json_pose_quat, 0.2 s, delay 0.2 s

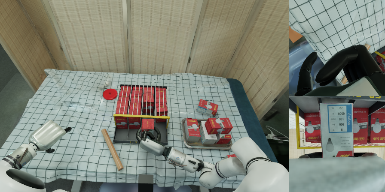R 364 -14 132, 96 7 -27, -7 100 0, 57, tips -13 88 127, -26 137 140, -30 84 91, -39 83 66, -55 82 58. L 281 357 168, 21 -7 -98, 84 -49 22, 84, tips 2 74 138, 15 148 148, 20 81 84, 34 84 73, 49 86 63. Camera -44 12 827, 66 -1 -75, 1 -100 2
{"right": {"position": [0.364, -0.014, 0.132], "rotation": [0.605, -0.027, 0.795, 0.023], "gripper": 0.057, "thumb": [-0.013, 0.088, 0.127], "index": [-0.026, 0.137, 0.140], "middle": [-0.030, 0.084, 0.091], "ring": [-0.039, 0.083, 0.066], "little": [-0.055, 0.082, 0.058]}, "left": {"position": [0.281, 0.357, 0.168], "rotation": [0.084, 0.861, 0.496, 0.073], "gripper": 0.084, "thumb": [0.002, 0.074, 0.138], "index": [0.015, 0.148, 0.148], "middle": [0.020, 0.081, 0.084], "ring": [0.034, 0.084, 0.073], "little": [0.049, 0.086, 0.063]}}

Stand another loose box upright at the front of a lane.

{"right": {"position": [0.372, -0.013, 0.115], "rotation": [0.610, -0.027, 0.792, 0.024], "gripper": 0.046}, "left": {"gripper": 0.089}}
